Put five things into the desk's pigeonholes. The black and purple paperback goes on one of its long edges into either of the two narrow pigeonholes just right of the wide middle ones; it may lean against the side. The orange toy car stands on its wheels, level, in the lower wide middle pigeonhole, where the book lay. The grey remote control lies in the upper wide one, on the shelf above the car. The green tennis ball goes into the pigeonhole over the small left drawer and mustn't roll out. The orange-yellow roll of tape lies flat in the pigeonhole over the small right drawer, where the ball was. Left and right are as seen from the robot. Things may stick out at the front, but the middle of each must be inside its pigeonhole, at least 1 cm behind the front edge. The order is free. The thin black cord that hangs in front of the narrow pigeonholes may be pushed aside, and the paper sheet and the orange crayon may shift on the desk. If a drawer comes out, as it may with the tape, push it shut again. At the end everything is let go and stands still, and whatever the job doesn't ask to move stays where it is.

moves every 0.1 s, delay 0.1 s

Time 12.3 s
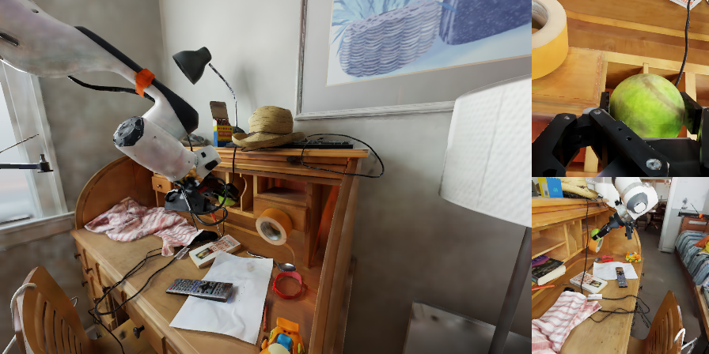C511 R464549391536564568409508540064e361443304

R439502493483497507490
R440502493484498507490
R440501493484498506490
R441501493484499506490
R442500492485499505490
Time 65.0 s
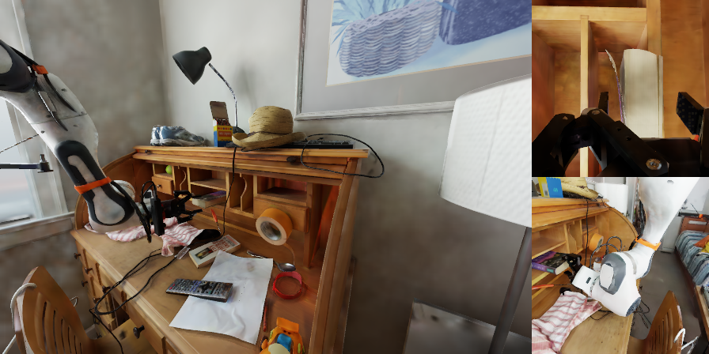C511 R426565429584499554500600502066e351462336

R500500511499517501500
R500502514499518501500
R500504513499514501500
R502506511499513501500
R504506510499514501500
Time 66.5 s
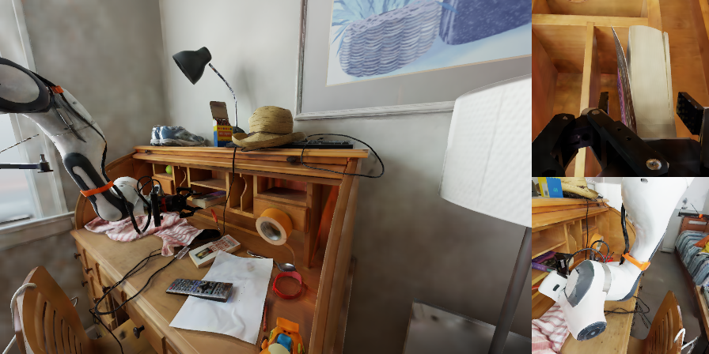C511 R426564434596498527502600500066e348471343

R500502501
R501502500
R501502499
R502501499
hold
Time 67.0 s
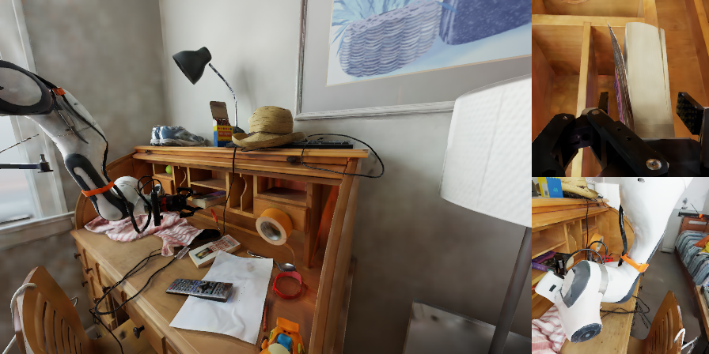C511 R426565434597500525500600500066e348472343

hold
hold
hold
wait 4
R499499500500499500460
R499499500500499500460
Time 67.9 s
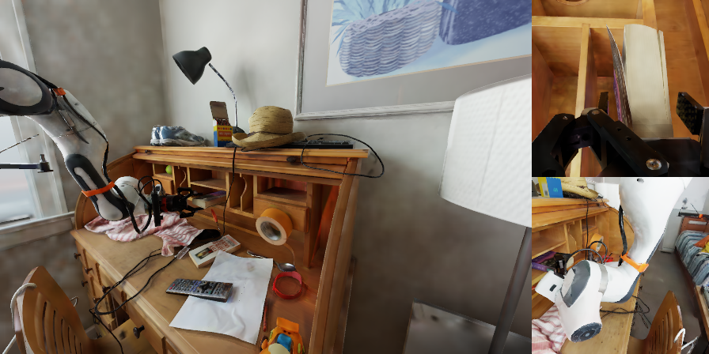C511 R427565434597500524500600500065e349472343

R499499500500499500460
R499499500500499500460
R499499500500499500460
R499499500500499500468
R500499500500499500470
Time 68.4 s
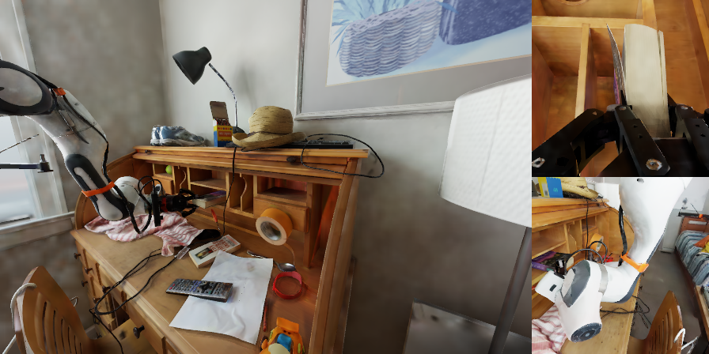C511 R427565434597500524500600500030e349472343

R500499500500499500470
R500499500500499500470
hold
hold
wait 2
R498498496
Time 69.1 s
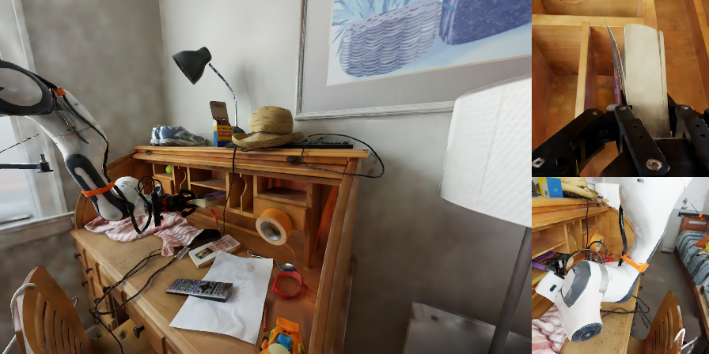C511 R426565434597500525500600500030e349471343

R495498492
R489497482
R482496473
R475495463
R470493456
R473493461
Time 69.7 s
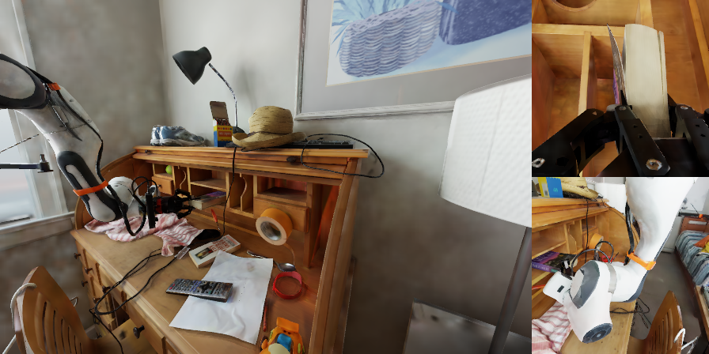C511 R423565429596500526500600499030e348468341

R473492458
R473490456502503500490
R478490462502503500490
R479488462504504501490
R481487462505504503490
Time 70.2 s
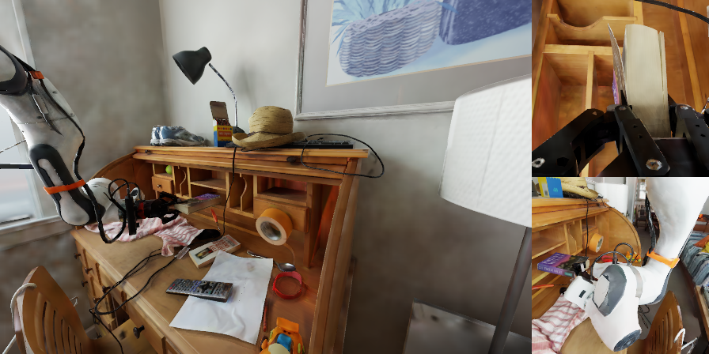C511 R414565417596501528499600498031e344461336

R485485464509504507490
R489483468512504510490
R496482475516504514490
R502481481518504518490
R507481485520505520490
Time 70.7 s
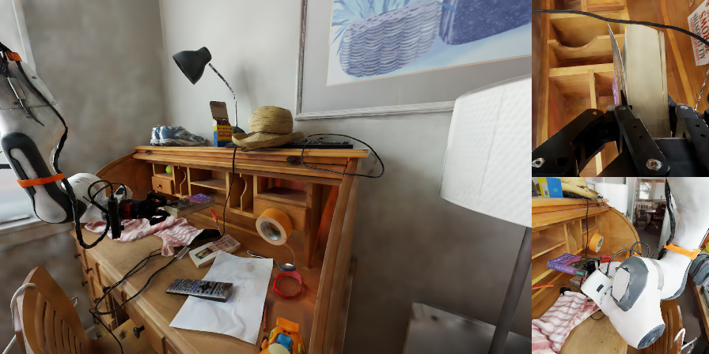C511 R410563408596509527488599509030e342453329

R509480486520505521490
R509480487521505521490
R507481488521505521490
R507482489521505521490
R508482491521505521490
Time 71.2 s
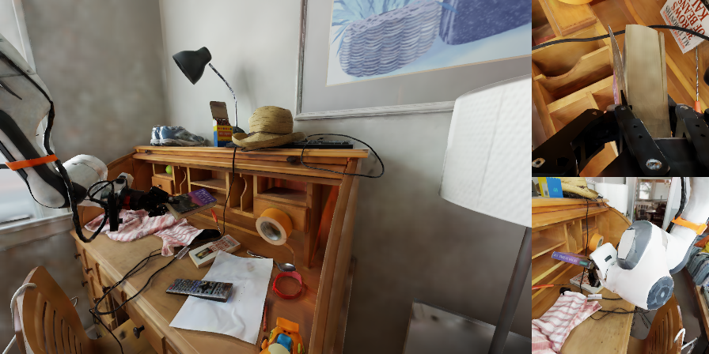C511 R413560404592528528463588531030e344444316

R511482491521505520490
R514482492521505520490
R517483493521505519490
R519483493521505519490
R522484494521506519490
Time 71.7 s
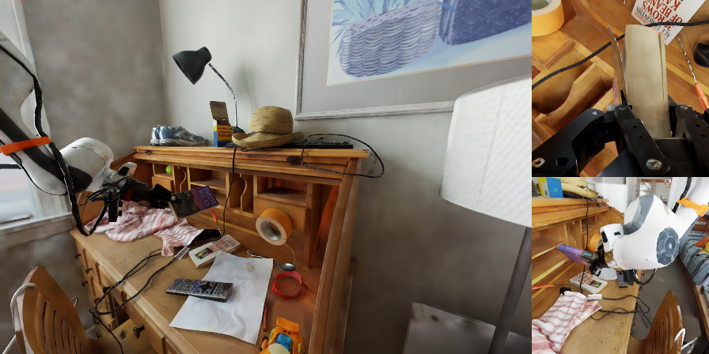C511 R416557401583546533444565551030e344439305

R524485494521506520490
R527485496521507520490
R530484499521507520490
R524484504516506513490
R524485506515505512490
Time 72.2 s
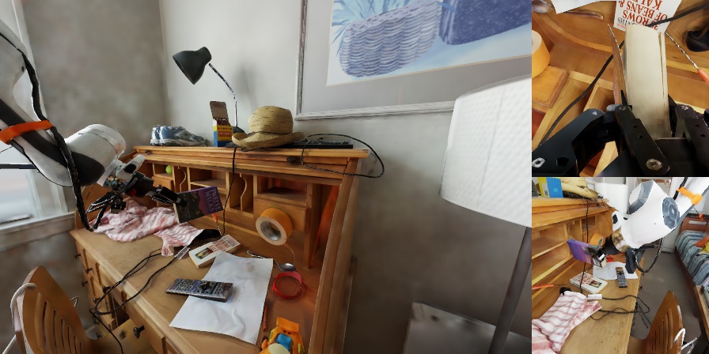C511 R423556395571558539435535567030e346437299

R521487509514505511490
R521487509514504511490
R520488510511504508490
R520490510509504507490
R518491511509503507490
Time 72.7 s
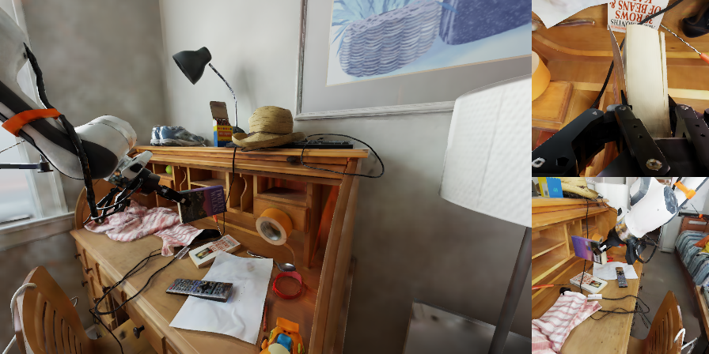C511 R428554393564563544434517573030e348437297

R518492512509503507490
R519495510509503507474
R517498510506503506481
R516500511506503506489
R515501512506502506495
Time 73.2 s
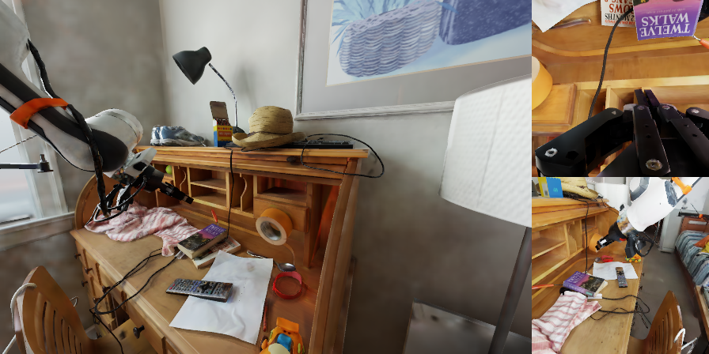C511 R431551392561564547435506576003e349437296

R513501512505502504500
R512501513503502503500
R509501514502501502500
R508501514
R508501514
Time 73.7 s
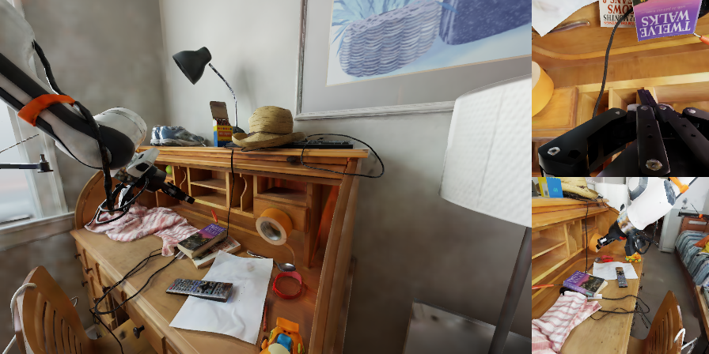C511 R432551392559565548436502577000e351437297

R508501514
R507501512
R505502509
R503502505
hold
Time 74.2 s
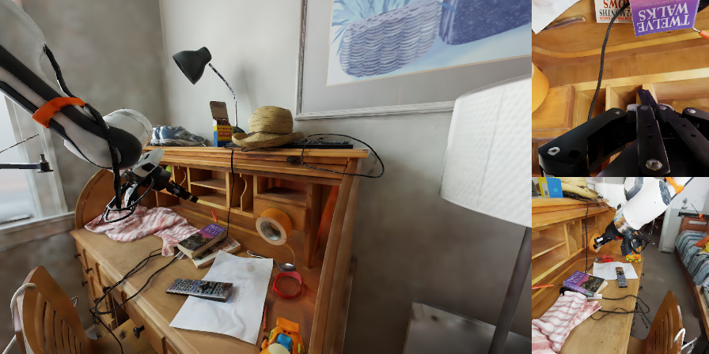C511 R434551395559564549436501577000e352439299

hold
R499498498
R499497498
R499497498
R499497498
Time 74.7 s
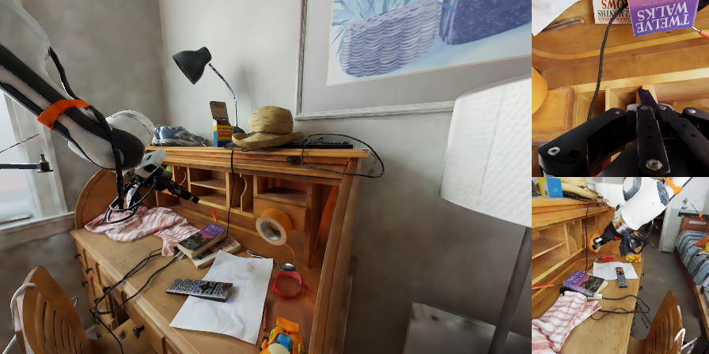C511 R435552396559565549436500577000e353439300

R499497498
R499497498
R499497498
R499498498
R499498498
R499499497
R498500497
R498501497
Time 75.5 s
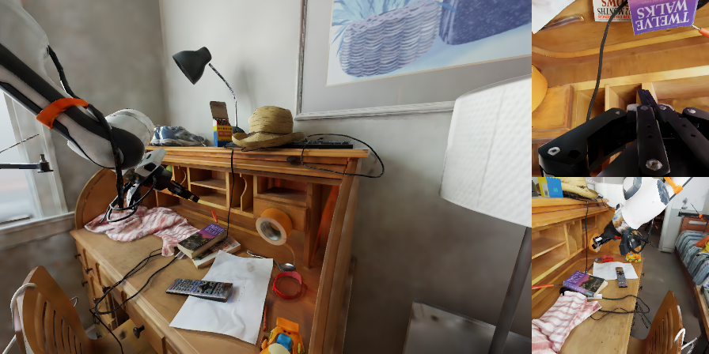C511 R435551396559564549436500577000e353439300

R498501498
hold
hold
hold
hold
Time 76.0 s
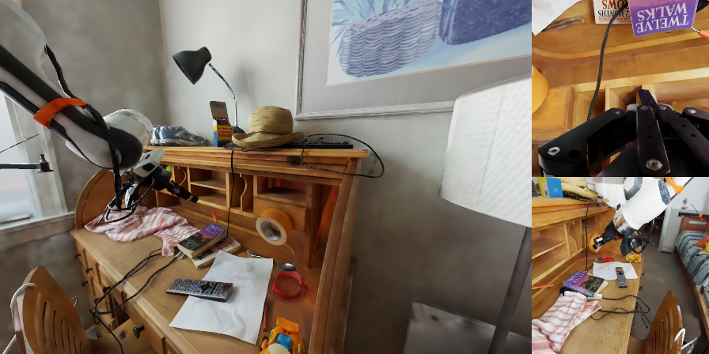C511 R434551395559565549436500577000e353439299

hold
R500502499499499498540
R498504498498498497540
R493510496495496493540
R489514494492493490540
R483519492489490486540
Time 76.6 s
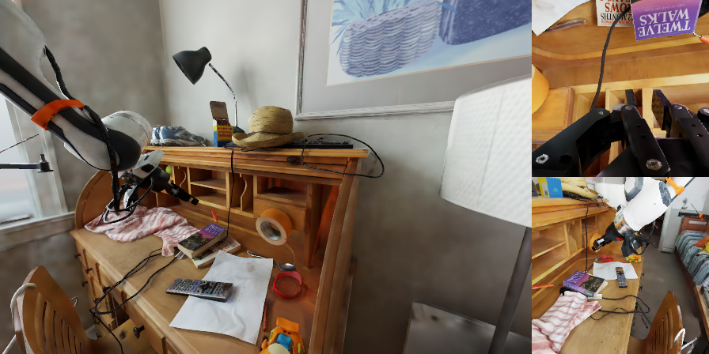C511 R433553394559565548435504576027e352439299

R479522491486487484540
R478523491485485482531
R477523490485484481521
R478522490485484481511
R478521491485484481500
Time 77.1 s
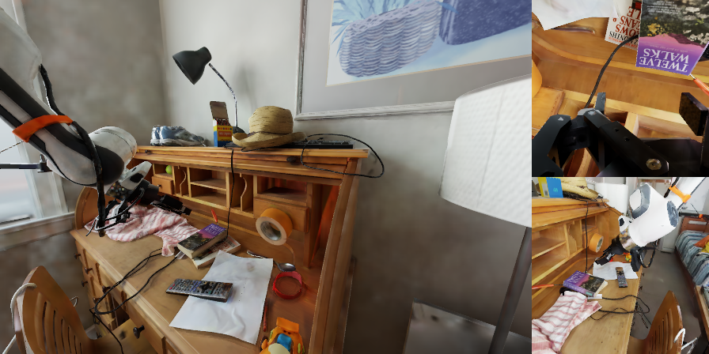C511 R426563390564562545427530562072e350438300

R478521493485484481500
R479521496485484481500
R481522499485484481500
R483524502484483481500
R485527506484483482500
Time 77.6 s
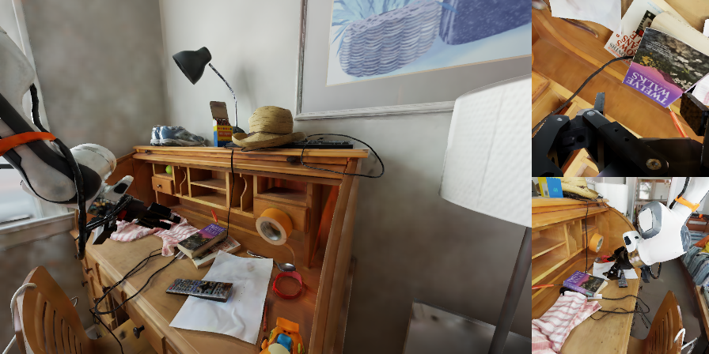C511 R419571385570556545428557540072e349439302

R486529510484483482500
R488531514484483482500
R489532517484483482500
R489533518484483483500
R490533519485483483500
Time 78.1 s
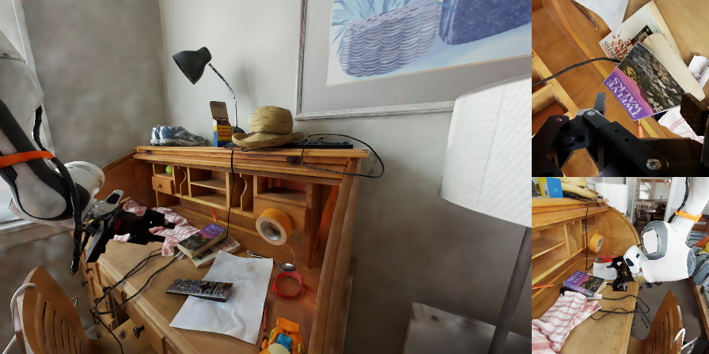C511 R414580385573550546439578513072e349442309

R493526518490487488500
R494524518491488489500
R495522519491488490500
R495521521491488490500
R496517520494490492500
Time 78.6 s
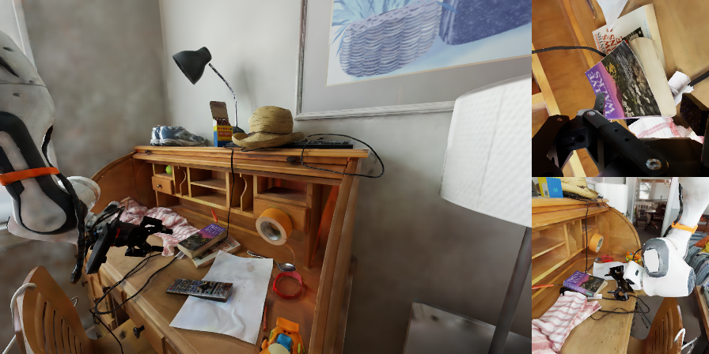C511 R411587386575546548452587492072e351446317

R497517519496491493500
R497516518496492494500
R498516518496492494500
R498516518496492494500
R498514517497493496500
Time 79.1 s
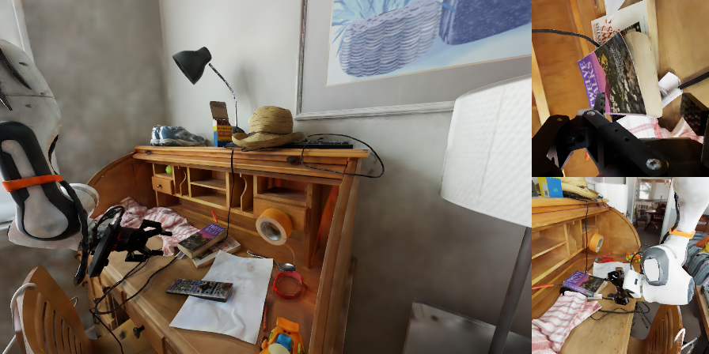C511 R409591388575544550460590481072e351449321

R498514517498493496500
R499513517498493496500
R500511516499494497500
R500510515500495498500
R501508514501496499500
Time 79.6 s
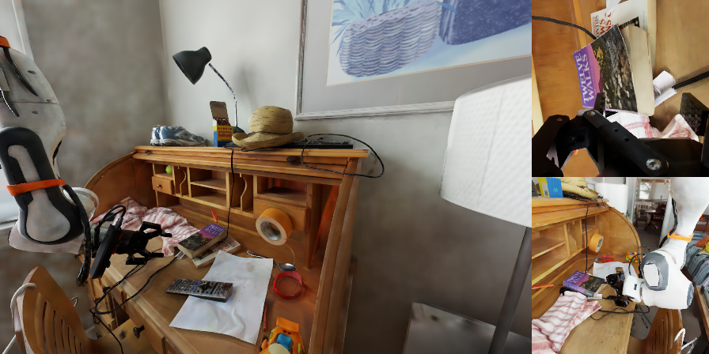C511 R409593389575543551465590475072e352451324

R501507514501497499500
R501507514501497499500
R500507514501497500500
R500507512501497500500
R500506508
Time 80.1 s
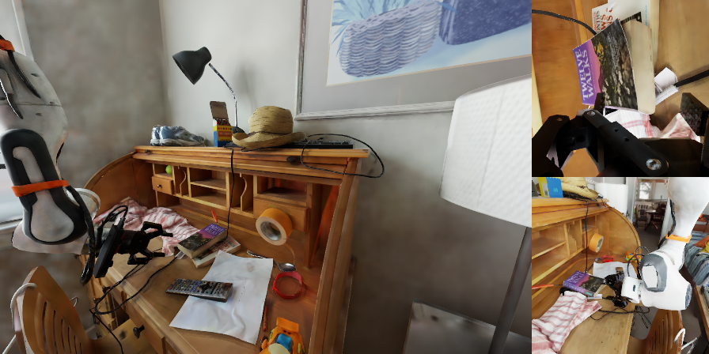C511 R409594391574542552467591474072e352452325

R500504503
hold
hold
R500498499
R500497499
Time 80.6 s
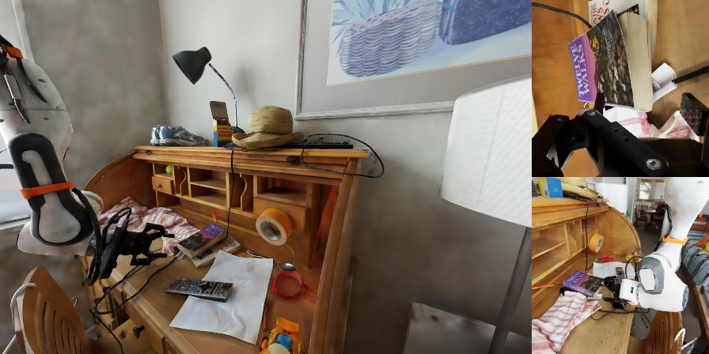C511 R409596393573542553467591474072e352454327

R500497499
R499497499
R499497499
R499497499
R499497499
R499497499
R501498500
R502499501
R506501504
R509503507
R514506510500499500500
R517510513
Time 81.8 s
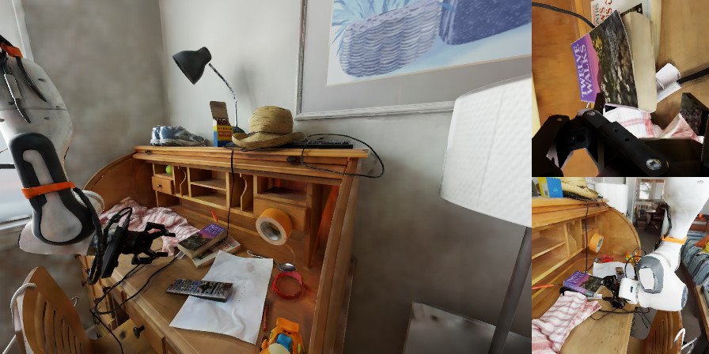C511 R410595394573541554467591475072e352454327

R519515513
R520519514
R519520513
R518519512498500503500
R516517511498500503500
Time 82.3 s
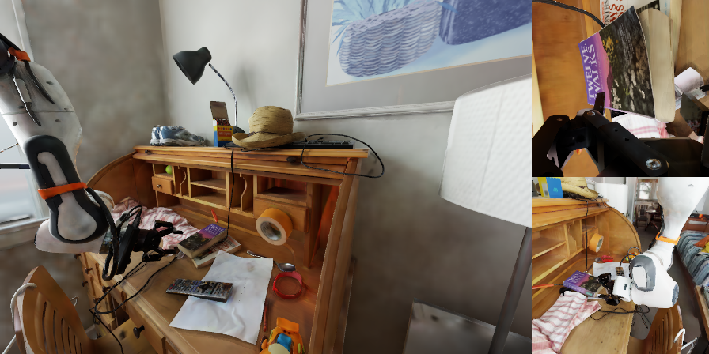C511 R415595398574539555469592476072e354456329

R515515509498500503500
R514514508
R513513508
R511513507
R512512507
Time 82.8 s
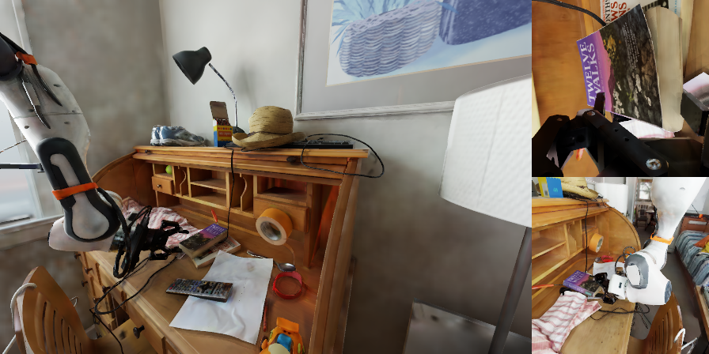C511 R419596401573540555468592476072e356458330

R512512507
R511512505
R510512504
R509511504e503509508
R508511503e502508507
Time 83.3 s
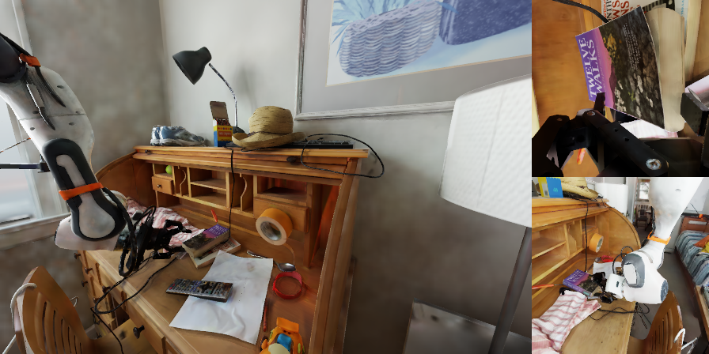C511 R421596403573540555468592476072e356459331

R506510503
R504510503
R503511503
R503511503
R503510503
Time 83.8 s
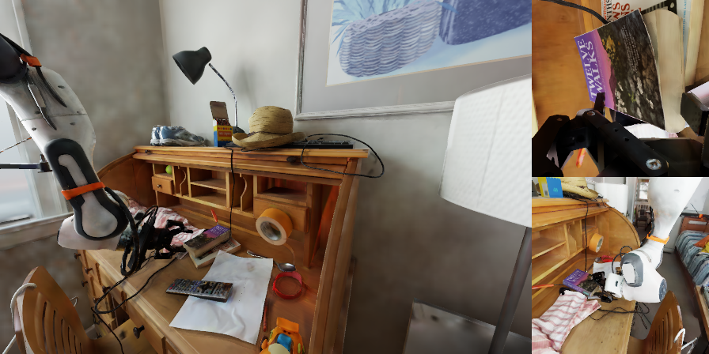C511 R422597403573541555467591475072e356459331

R502508502
R501505501
R500502501
R499500500
R498499499
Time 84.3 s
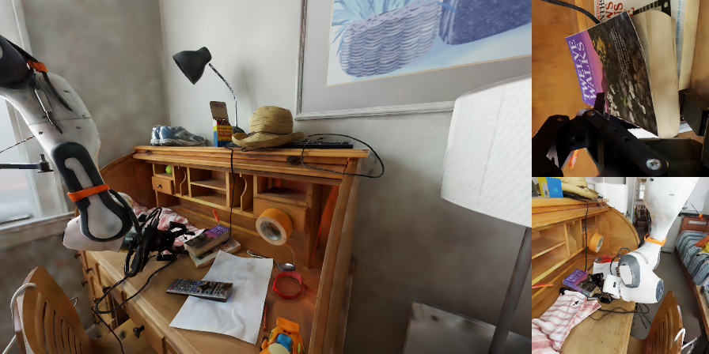C511 R423599404573542554466591474072e357461333

R498498499
R498498499
R498498499
R498498498
R499498498
R499498498
R499498498
R499498498
R500498499
R500498499
R501498500
R502498500
R502498501
R502498501500500500460
R502498501500500500460
R502498501500500500460
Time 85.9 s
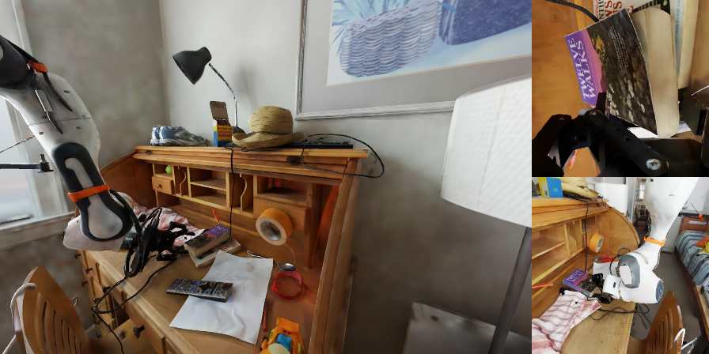C511 R423600404572542555466591474064e357461333

R503497501501500499460
R503497501501500499460
R503497501501500499462
R503497501501500499465
R503497501501500499465
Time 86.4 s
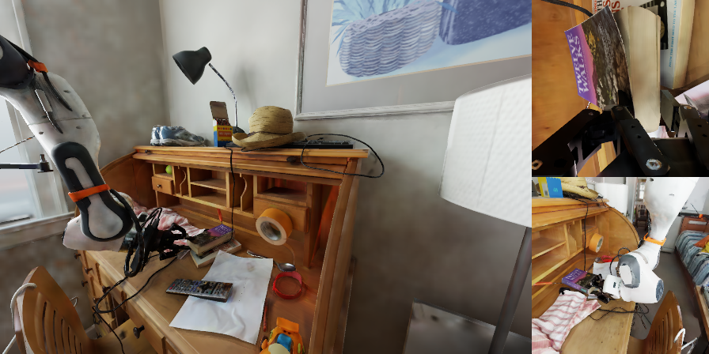C511 R423599404572543555466590474035e357461333

R503498500501500499465
R503499500
hold
hold
hold
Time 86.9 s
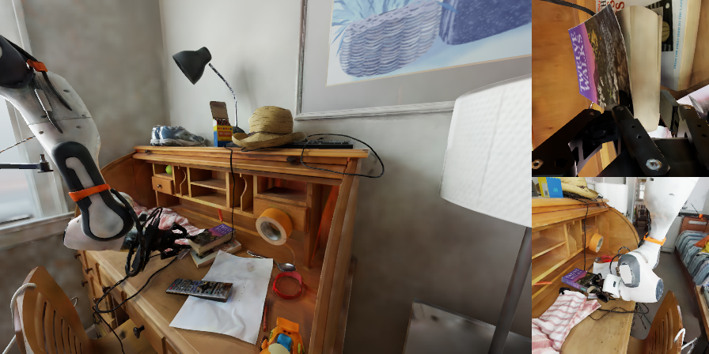C511 R424599404572542555467591475034e357461333

R499500499
R498499498501500501490
R497496496504501501490
R495493495506501501490
R493489492509501502490
R491486490510501503490
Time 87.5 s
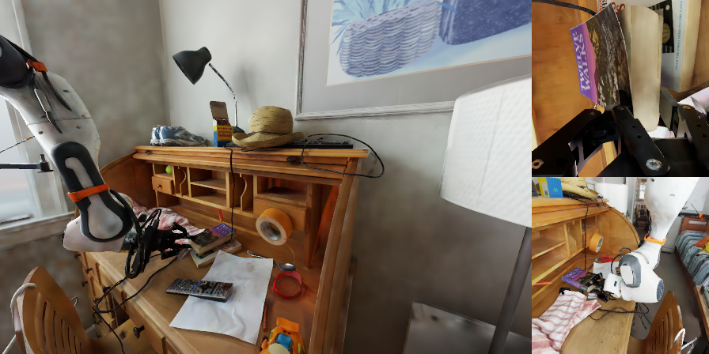C511 R424598404573540556466592479034e357461332

R489483489511500503490
R489480489512500503490e491486490
R489480490511500502490e491486490
R490481491510501502490
R491484493508500501490
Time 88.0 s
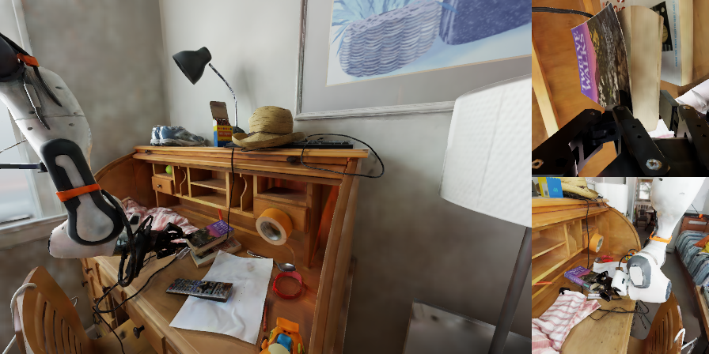C511 R422594400572535561462592492033e357459330

R492487495506500500490
R493490498503499500490
R494492500
R495493501
R496493501
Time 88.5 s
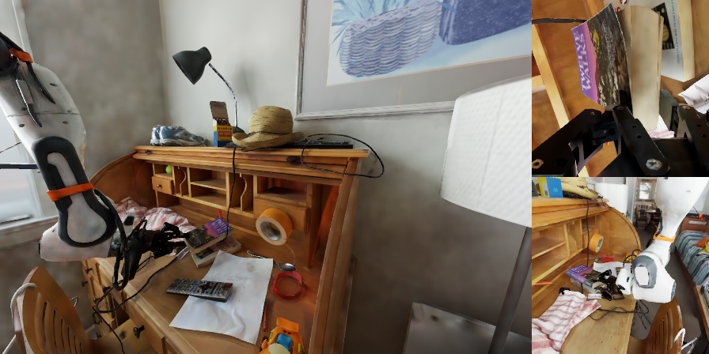C511 R421592398572532562461592498033e356457329

R496494501
R496495501
R498496500
R499498499
hold
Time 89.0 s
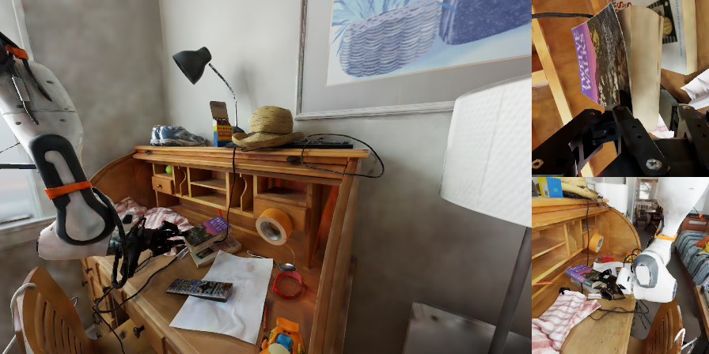C511 R420590399571532563461592498033e355456328

hold
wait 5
R500502499
R500503497498500500490
R499505494497500500490
R499507491495500501490
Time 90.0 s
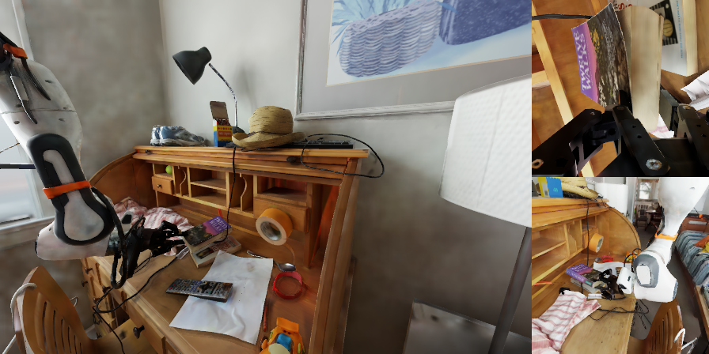C511 R420590398571532563461592498033e355456328

R498508488494500501490
R498509487493500502490
R498509487493500502490
R498508487492500502490e494497499
R498507487492500501490e493497500
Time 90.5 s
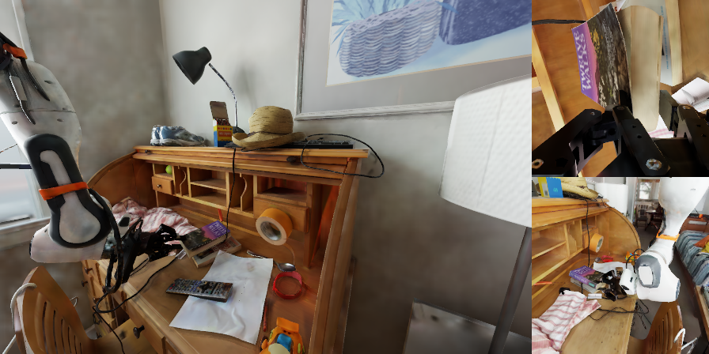C511 R419593394571535561460592493033e355456328

R498507487492500500490
R497508487491501499490
R498506489493502500490
R500507489493503499490
R501507489493503499490
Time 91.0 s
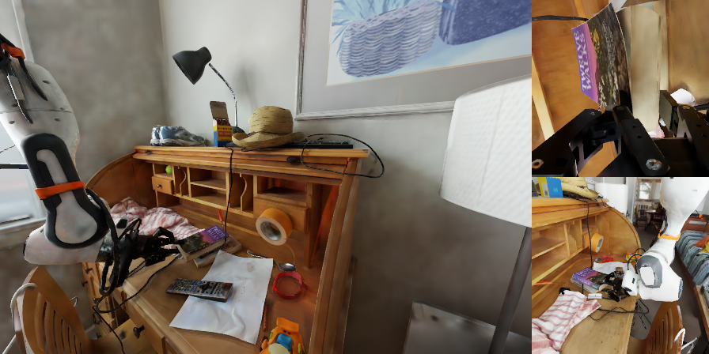C511 R419595391571538559462591487033e353455328

R501508489493503498490
R502509489493503498490
R502511488492504498490
R502511490493504498490
R502511491494504499490
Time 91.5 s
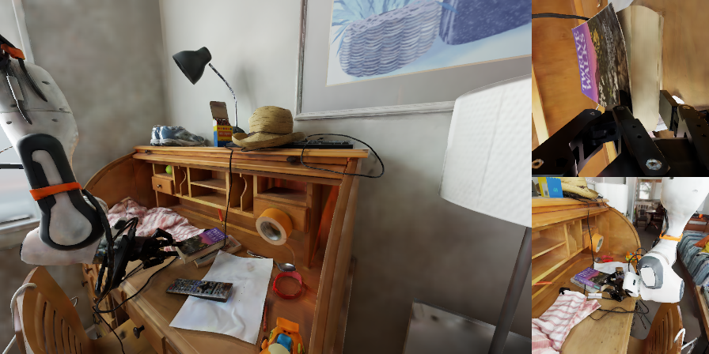C511 R419596388573539556464592482033e352455329

R502510493495503499490
R503510494496502500490
R503509495497502500490
R503509495497502500490e497506507
R503509496497502500490
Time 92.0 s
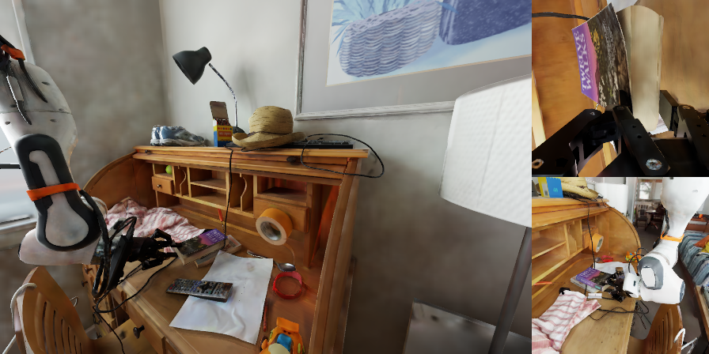C511 R419596387574539555466592480033e352456329

R502509497497502501490
R501509498498502501490
R502507499
R503505501
R503504501
